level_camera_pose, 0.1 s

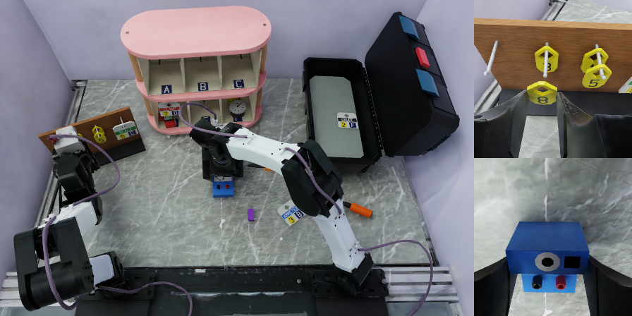R -25 934 504, -1 94 33, 100 -1 5, 62. L -427 824 520, -41 18 89, 91 -1 42, 27. Camera 961, 2 85 52, 100 -2 0
R494733376499594533600499505062 L393706380459518589591499542027

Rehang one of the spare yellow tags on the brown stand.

R494733376499594533600499505022 L393706380459519589591499542000
